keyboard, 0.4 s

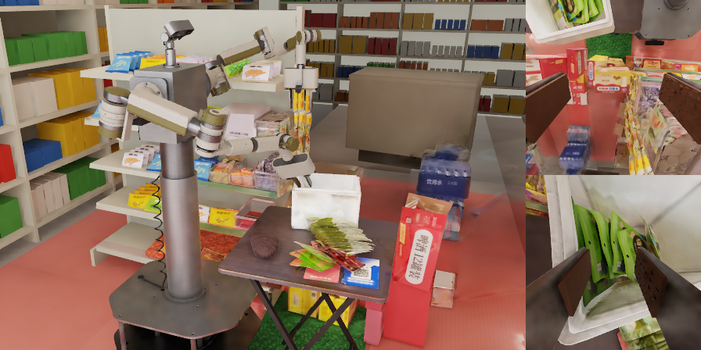R 173 724 1876, 40 79 47, 91 -29 -30, 41. L 169 451 2134, 3 100 -1, -94 3 33, 84. Camera 909, 0 34 94, 100 0 0

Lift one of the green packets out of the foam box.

R> a4 w1 x1
